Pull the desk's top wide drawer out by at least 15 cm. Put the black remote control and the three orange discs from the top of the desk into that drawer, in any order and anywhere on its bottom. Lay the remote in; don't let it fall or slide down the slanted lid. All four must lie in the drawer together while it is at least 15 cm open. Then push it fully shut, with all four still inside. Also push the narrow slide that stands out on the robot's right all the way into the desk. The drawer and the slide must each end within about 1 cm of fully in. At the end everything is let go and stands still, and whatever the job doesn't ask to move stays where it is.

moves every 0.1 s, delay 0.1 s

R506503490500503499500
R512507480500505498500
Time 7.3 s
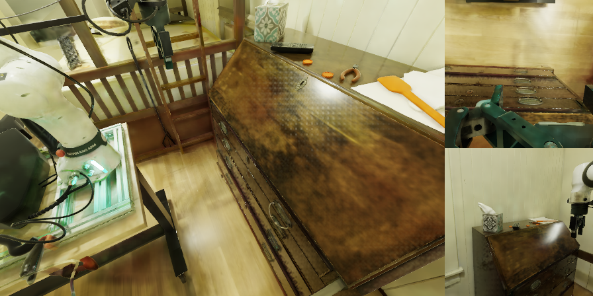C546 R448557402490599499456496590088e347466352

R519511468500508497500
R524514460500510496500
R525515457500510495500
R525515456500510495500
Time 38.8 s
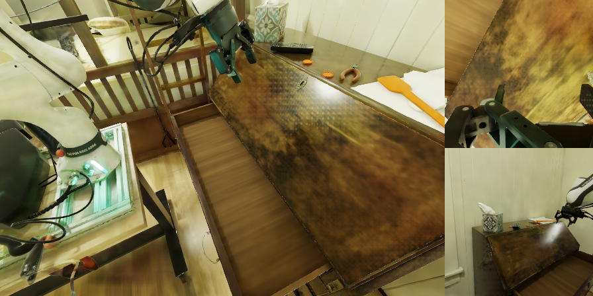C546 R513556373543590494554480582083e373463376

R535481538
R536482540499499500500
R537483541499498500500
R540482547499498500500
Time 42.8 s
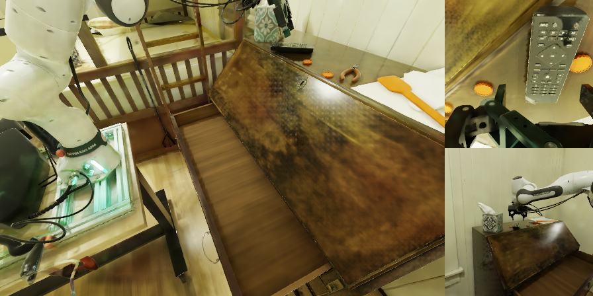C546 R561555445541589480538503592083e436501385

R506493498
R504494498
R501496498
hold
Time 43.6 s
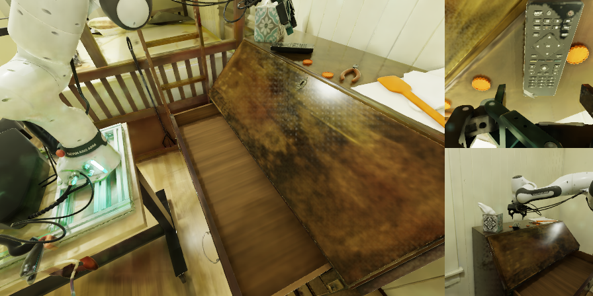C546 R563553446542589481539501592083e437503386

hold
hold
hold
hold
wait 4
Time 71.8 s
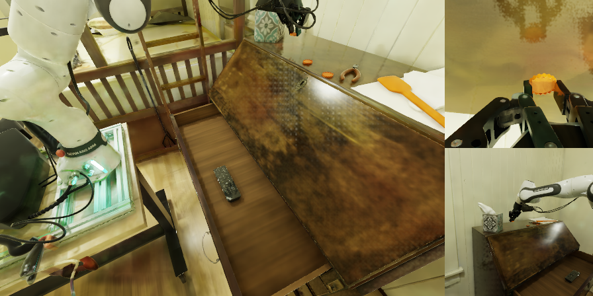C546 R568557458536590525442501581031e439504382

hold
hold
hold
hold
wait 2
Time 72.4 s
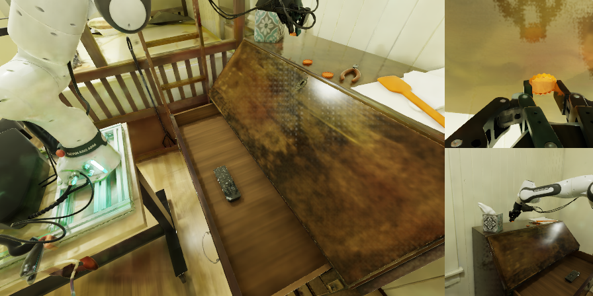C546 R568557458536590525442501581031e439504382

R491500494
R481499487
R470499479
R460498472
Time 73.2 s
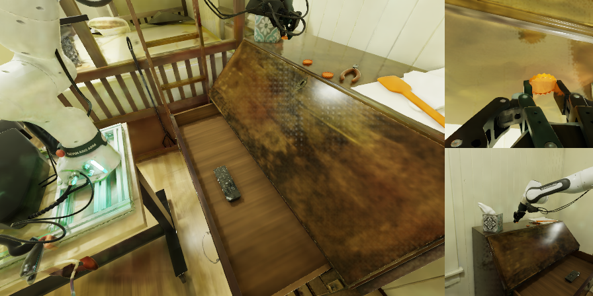C546 R557558450535590527441499581031e431490372

R460507471498503499490
R462510471498504499490
R464512471499504499490
R463515470499505500490
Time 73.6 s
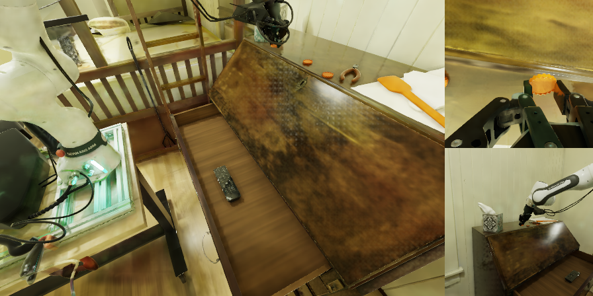C546 R544563442534591524443499582031e421480368

R471510476499504499490
R473512476499504499490
R473514477500505499490
R471519475500505499490
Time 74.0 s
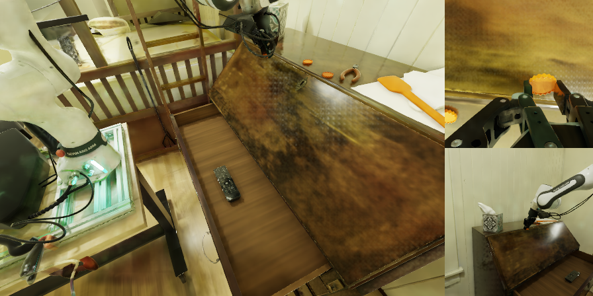C546 R536569435532592522446499584031e415475367

R479513480500504498490
R479515479499505499490
R479516478499505499490
R477520476499507499490
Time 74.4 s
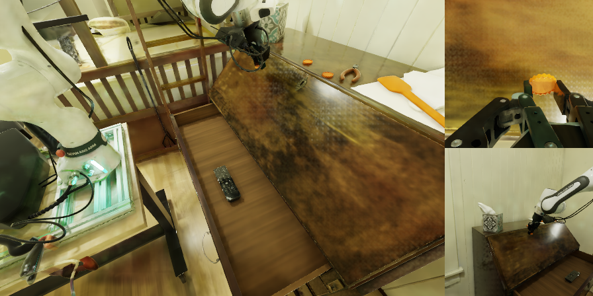C546 R529577428530593519449499586031e411473366

R483513481500506498490
R483515479500507499490
R482516478500508499490
R479519475500509499490
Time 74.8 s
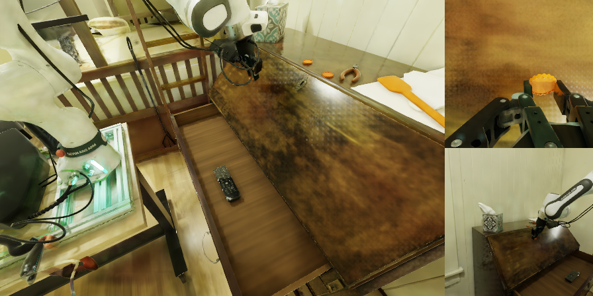C546 R522585422529594517451499587031e409471366

R484513481500508498490
R483514481500508499490
R482515480500508499490
R480519477499509499490
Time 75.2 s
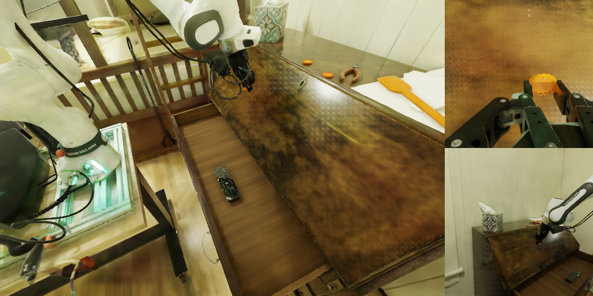C546 R516593416527595515456499590031e408471365

R486512482500507498490
R485514481499507498490
R484515481499507498490
R481519478499508499490
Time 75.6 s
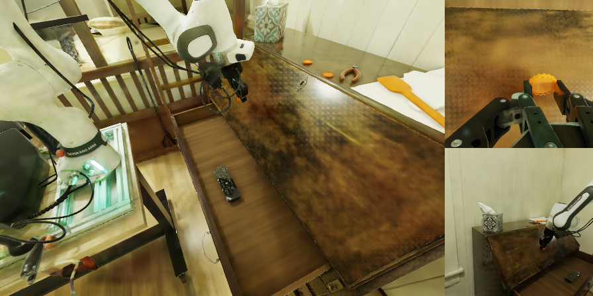C546 R509600410525596513461498592031e407470365

R487513484499507498490
R486514484499506498490
R486516484499507498490
R482521481499507499490
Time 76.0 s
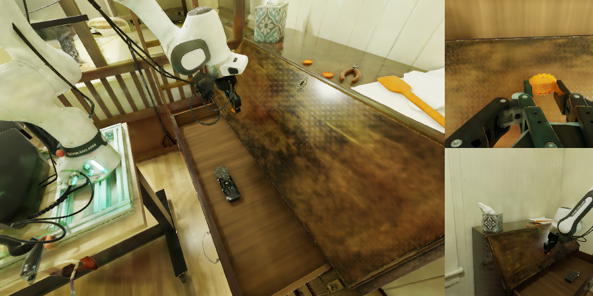C546 R503608404523597510465499594031e407471365

R488515486499506498490
R488518487499506498490
R489522488500506498490
R486528486500506499490
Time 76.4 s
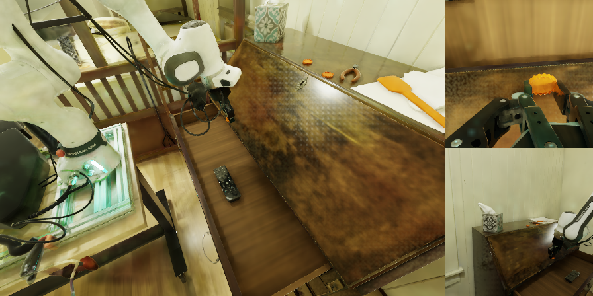C546 R497614398522597507469500595031e408471364

R491523491501505499490
R493528493501505499490
R495532495501504498490
R494538494501504498490
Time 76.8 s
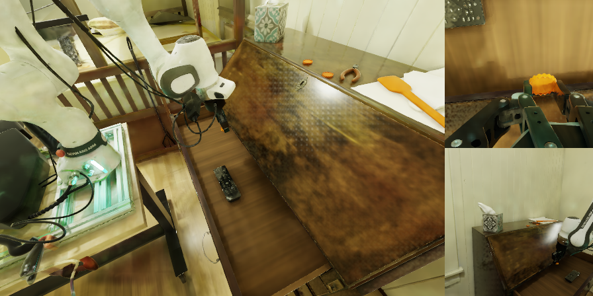C546 R491623392521598504474501596031e412473365

R497531498501504499490
R500535500501503499490
R503537501501503498490
R504543501501502498490
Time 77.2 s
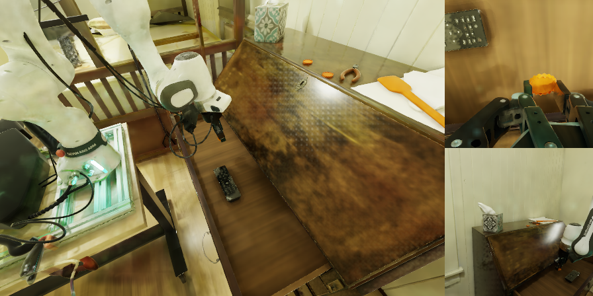C546 R487633389520598504476501597031e419478368

R506535502501502498490
R509537504501501497490
R513535504501501497490
R514534505501501497490
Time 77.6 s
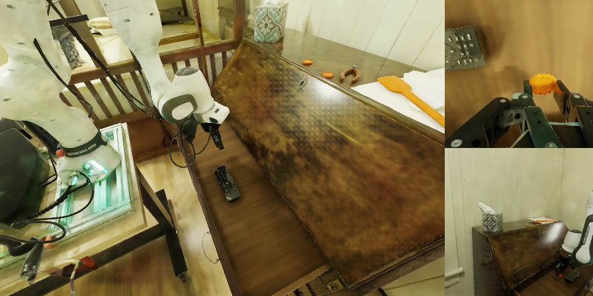C546 R485642388519598504477501597031e425483372

R514531506501501497490
R514527506501502497490
R514519505501502497490
R514515505501502497490
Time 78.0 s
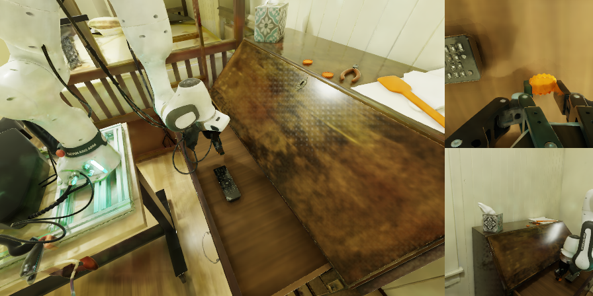C546 R485651388519598504476501597031e431490375

R514512505501502496490
R513512505500502496490
R512512505500502497490
R512513505500501497490
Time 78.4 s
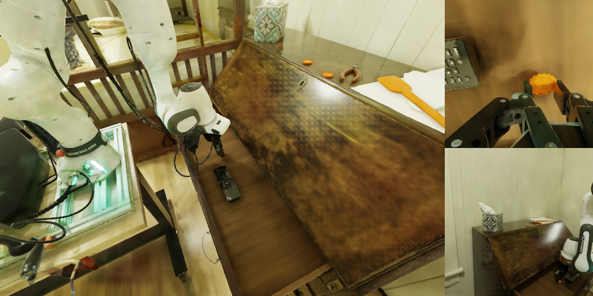C546 R485654388519598504476501597031e434493376

R512512505501501497490
R513511504501502497490
R512508504501502497525
R512505504501502497525
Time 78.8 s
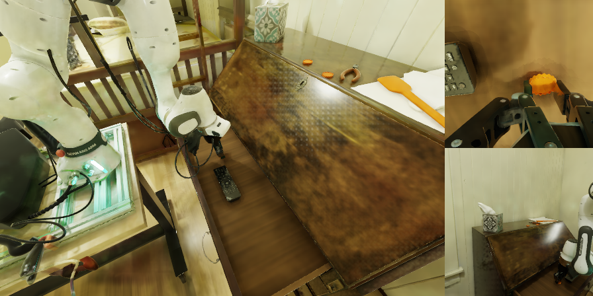C546 R485657388519598504476501597031e435495377

R512503504501502496525
R512502504501502496518
R512501504501502497509
R509502504
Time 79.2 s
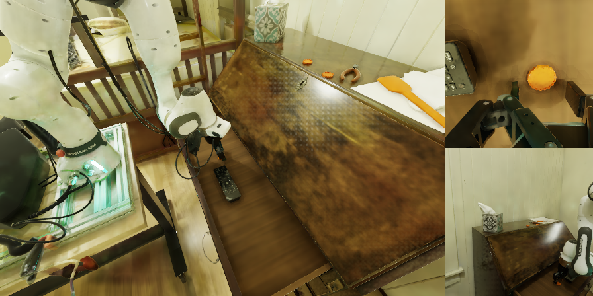C546 R487657389520598504477501597056e436497378

R507502503
R504501502
hold
hold
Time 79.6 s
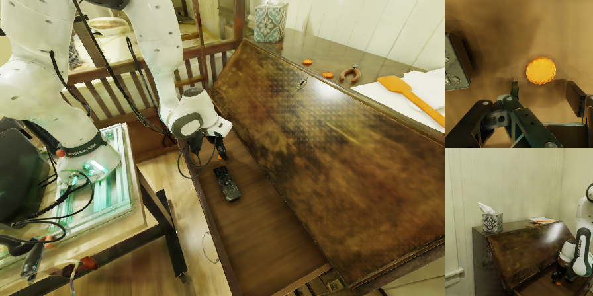C546 R489658390522598504478501598056e436497379

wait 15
R499486499
R499474500
R500451500
R500433500
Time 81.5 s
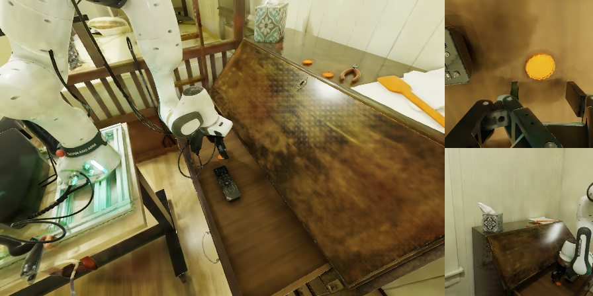C546 R490654390523597505478500597056e433493376

R503420501
R507414502
R515415503
R521419504498498501500
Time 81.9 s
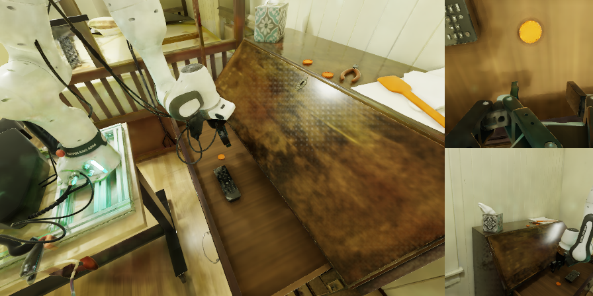C546 R494635392523597506479499598056e423482370

R530427507498497501500
R538435511498497502500
R545440516499498502500
R550443519500498502500
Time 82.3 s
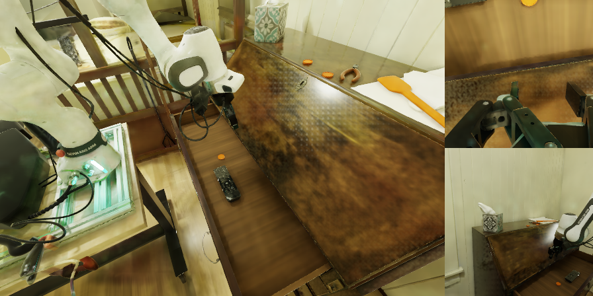C546 R503613393524597504478501598056e410472364

R552445521500498503500
R553446522501497503500
R555446523501497503500
R556446524502497503500
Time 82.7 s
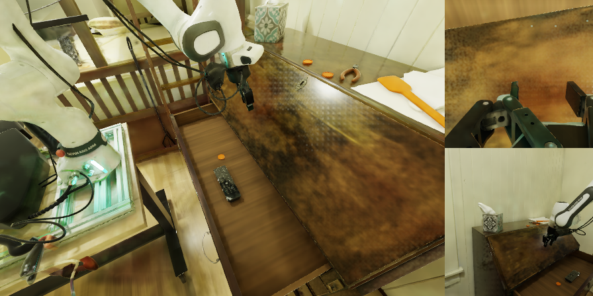C546 R519594398524597502477504597056e408471365

R556448526502497503500
R557450528503497503500
R559454531504497504500
R561456531504497504500
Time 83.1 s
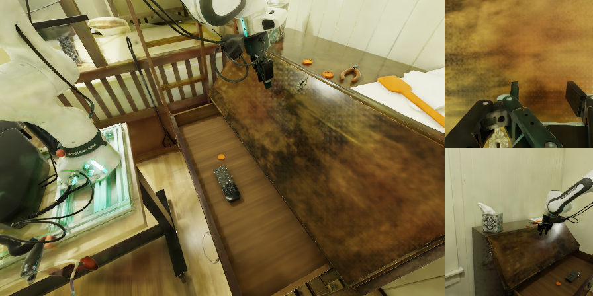C546 R532578401525597501477505597056e410472366

R560466530504497504500
R557476528504497504500
R555484526503497504500
R543494520502497503500
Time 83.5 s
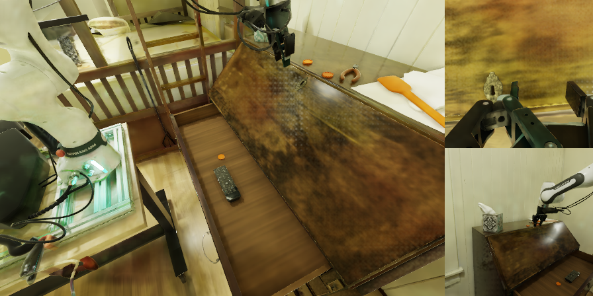C546 R548563408524597503476502597056e420479367

R543501519501497503500
R541506518501497503500
R540507517501497502500
R537508517501497502500
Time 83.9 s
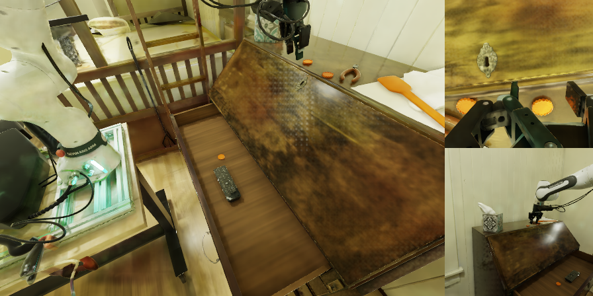C546 R557562411523597504476502597056e428486369

R533508515500497502500
R527509513500497502500
R523510511500497502500
R519511510501497502500
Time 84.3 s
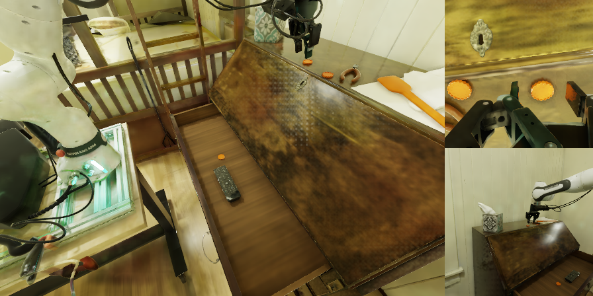C546 R565563414523597504476502597056e435495372

R516511509500498502500
R514511508
R513510508
R512510508
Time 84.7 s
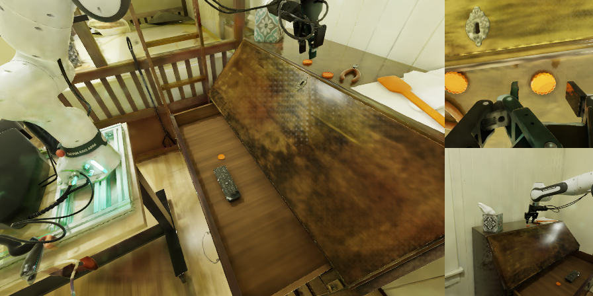C546 R568564415522597504476501597056e439499373

R509509507500497501500
R506508506500497501500
R504507504500497501500
R502506504500497502500
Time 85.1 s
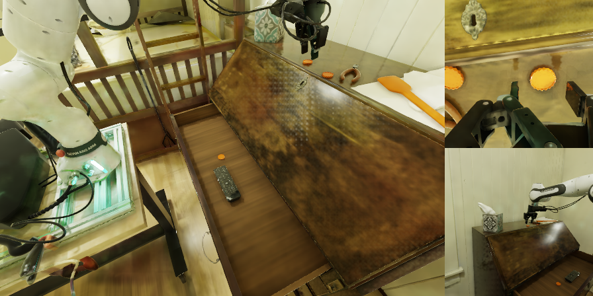C546 R570565416523597504476501597056e440503374

R502506504500497502500
R501507504500497502500
R502506504
R501505504
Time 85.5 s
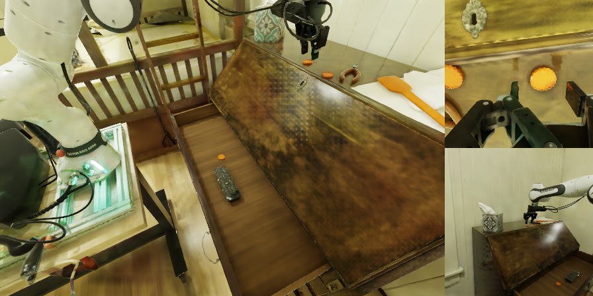C546 R571565416522597504474502597056e441504375

R501502502
hold
R499498500
R498498500
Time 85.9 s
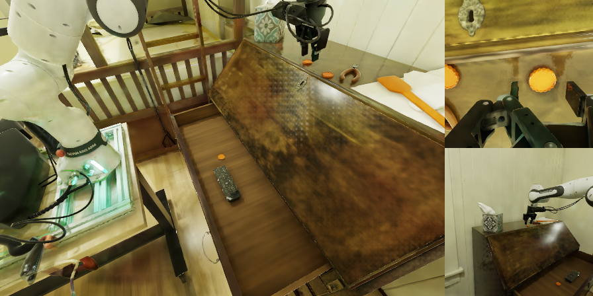C546 R571566417521598504473502596056e442506376

R498499501
R498500500
R498500500
R498500499
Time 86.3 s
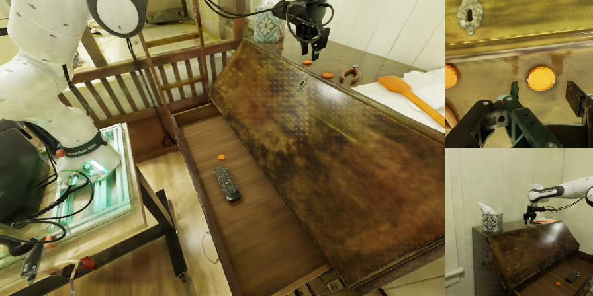C546 R571566417521598505473501596056e442507376

R498500499
R498500499
R498500499
R498503499
R498506499
R497508499
R498510500
R499510500
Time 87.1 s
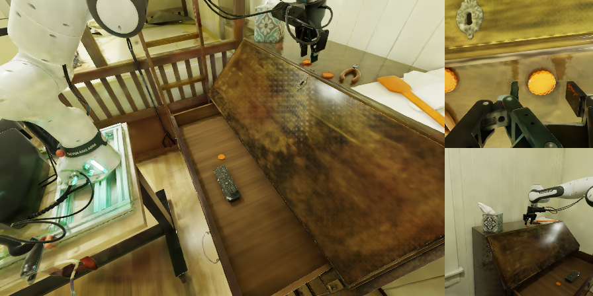C546 R570568417520598505473501596056e442507376

R500509500
R502506500
R502503500
R502500500
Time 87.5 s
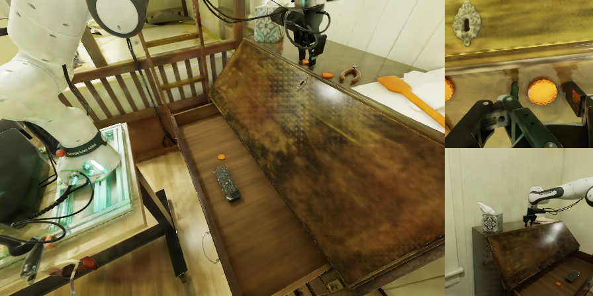C546 R570571417519598504473501596056e442506376

R502500500
R502500500501501497460
R502500500501501498460
R500501500501501498460
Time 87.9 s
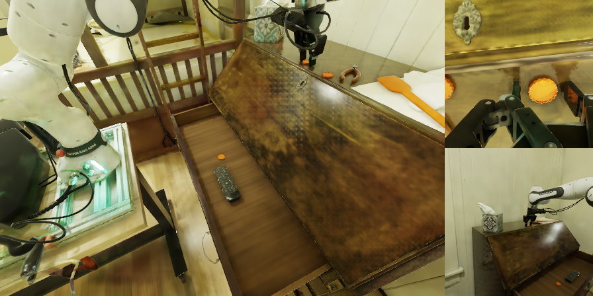C546 R571570417521598505473501596043e442506375

R499503501500501499460
R499504501500501500466
R499504501500501501469
R499504501500501501469
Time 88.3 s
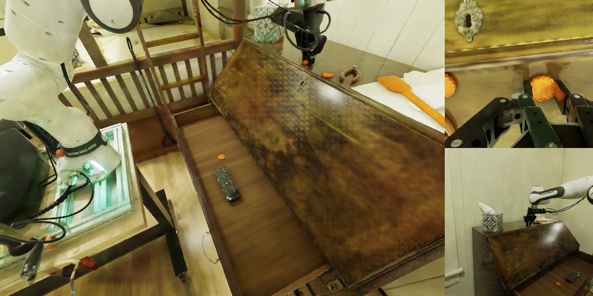C546 R571570417522597505473501596031e441504375

R499504501500501501469
R499504501
R499504501
R498497501
